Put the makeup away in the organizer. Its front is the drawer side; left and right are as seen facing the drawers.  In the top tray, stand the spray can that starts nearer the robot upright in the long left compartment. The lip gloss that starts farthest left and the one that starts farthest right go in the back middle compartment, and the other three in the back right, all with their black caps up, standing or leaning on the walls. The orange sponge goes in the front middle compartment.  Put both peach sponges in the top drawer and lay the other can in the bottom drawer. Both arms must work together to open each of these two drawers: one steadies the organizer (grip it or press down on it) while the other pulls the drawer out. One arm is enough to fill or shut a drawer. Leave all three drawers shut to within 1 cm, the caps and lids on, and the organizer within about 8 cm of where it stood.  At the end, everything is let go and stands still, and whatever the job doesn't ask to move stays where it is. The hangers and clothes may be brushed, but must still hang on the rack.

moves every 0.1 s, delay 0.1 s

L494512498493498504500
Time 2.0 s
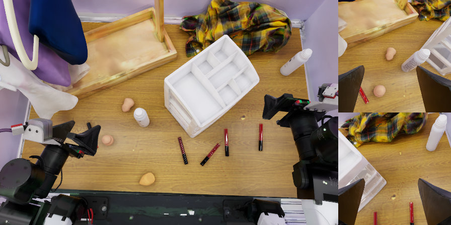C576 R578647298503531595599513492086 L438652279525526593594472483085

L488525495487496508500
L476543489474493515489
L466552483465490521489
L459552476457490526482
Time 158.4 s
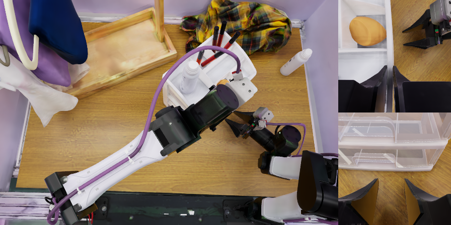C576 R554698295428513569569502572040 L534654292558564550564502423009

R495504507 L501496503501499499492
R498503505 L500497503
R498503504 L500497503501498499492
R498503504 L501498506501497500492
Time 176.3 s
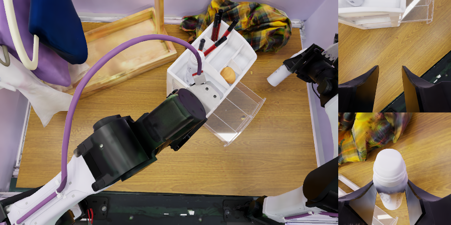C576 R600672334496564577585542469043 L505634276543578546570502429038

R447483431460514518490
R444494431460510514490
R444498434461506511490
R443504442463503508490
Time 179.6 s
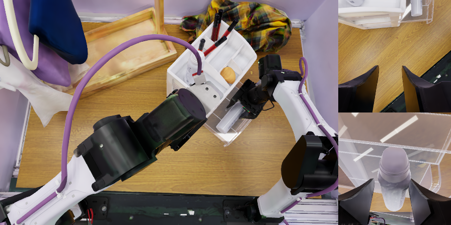C576 R560701302483598506576517437054 L505634276543578546570502429038

hold
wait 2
R500493493497499501500
R500486488494499501500
R500466492497498503500
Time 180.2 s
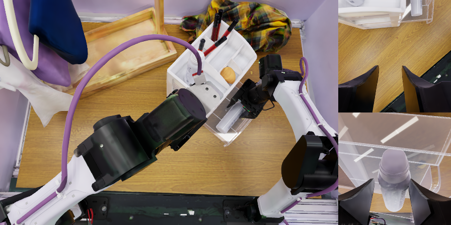C576 R560701301483598505576516437054 L505634276543578546570502429038

R500447499501496504500
R503440512514492509500
R505440517523489513500
R513451513535484517500
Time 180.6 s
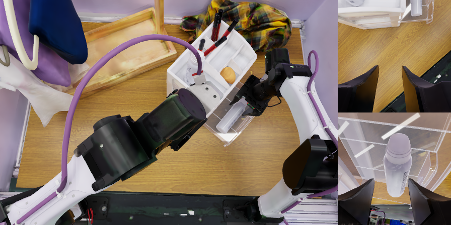C576 R562690303476597509577524441054 L505634276543578546570502429038

R518460514545479520500
R522473507554475517500
R523479507561472512500
R520480506567470504500
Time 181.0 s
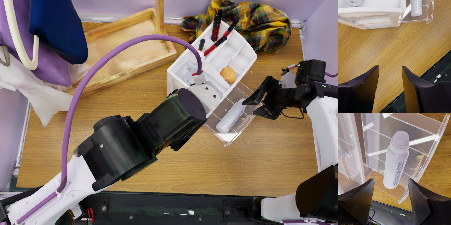C576 R570685299457582538576555465054 L505634276543578546570502429038

R519476507572470497500
R518473506574471489500
R518471503575472482500
R517471499575474474500
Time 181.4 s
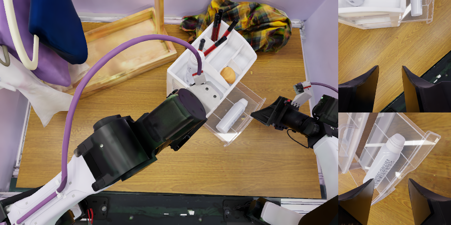C576 R577687293448553567579559514054 L505634276543578546570502429038

R516470496575476467500
R514479495565481466500
R512488495556486467500
R503501500539491476500
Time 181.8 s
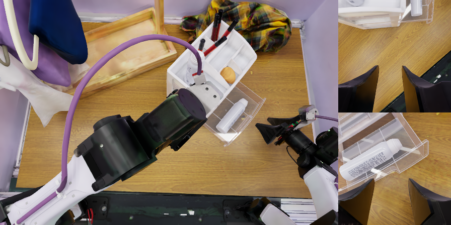C576 R581689287448525582585521548054 L505634276543578546570502429038

R495512502525494485500
R490508506515494491500
R489501508510494494500
R491489514510496494500
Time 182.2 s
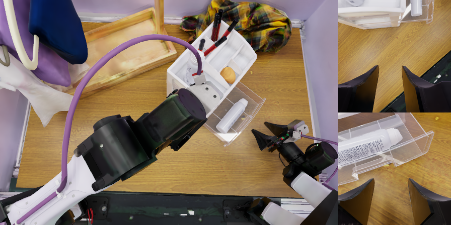C576 R580696285447519583585508552054 L505634276543578546570502429038

R494486516508499495500
R490488521506502497500
R486490525505504498500
R476493530503504499500
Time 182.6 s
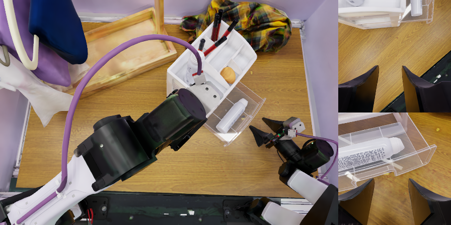C576 R576695290446517582584503554054 L505634276543578546570502429038

R472494532503504499500
R469492535503504499500
R470490537504504499500
R472487540505504499500
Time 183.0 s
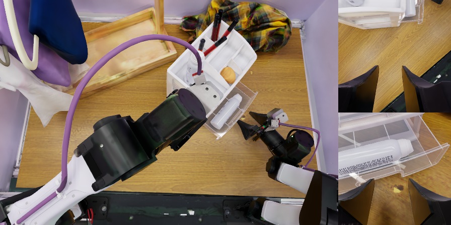C576 R564698296445521581583506555054 L505634276543578546570502429038

R472483544507504499500
R474482541507503499500
R474482538508502500500
R481481531508502500500
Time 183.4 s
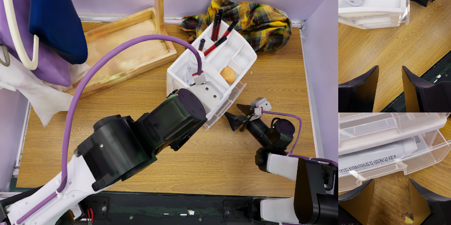C576 R554699304444522580582505556054 L505634276543578546570502429038

R486481526508501500500
R493479520508502500500
R496479517508501500500
R497480515508501500500
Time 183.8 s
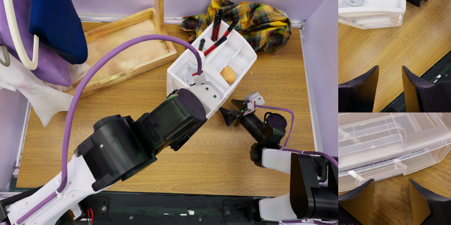C576 R552699307445522580583505556054 L505634276543578546570502429038

R497481514508501500500
R497481514508501501500
R496481514507500501500
R497482513507500501500
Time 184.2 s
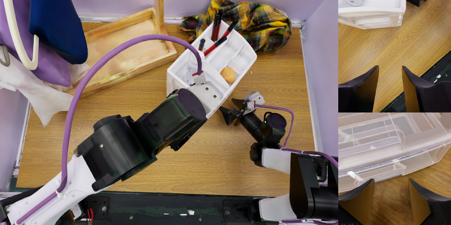C576 R551698308445521581583504555054 L505634276543578546570502429038

R498486509505500500500
R499492503503500500500
R499495502
R499495501
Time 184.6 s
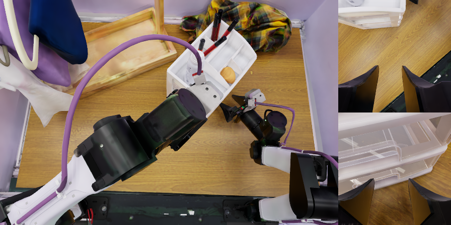C576 R551696310445518582583502555054 L505634276543578546570502429038

R499495501
R499495501
R499495501
R499496501
R499496501
R499496501
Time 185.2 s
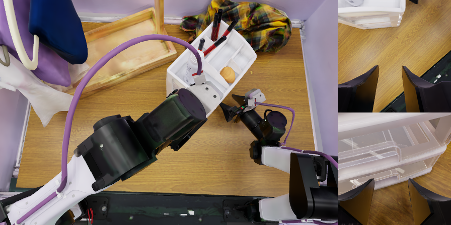C576 R551695310445518582583502555054 L505634276543578546570502429038

R500497501
R500497501
R500498500
R500498500
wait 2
